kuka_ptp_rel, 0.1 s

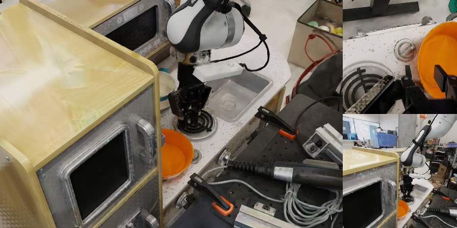R joints -29 53 19 -106 -2 140 -8, 528 -42 173, -24 33 -91, 15 94 30, 39. Camera 34 556 991, 48 -51 -71, -73 -68 0

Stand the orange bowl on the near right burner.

PTP_REL {A1 0.20, A2 -0.07, A3 -0.16, A4 -0.02, A5 0.15, A6 0.02, A7 -0.27}
GRIP(38.4)
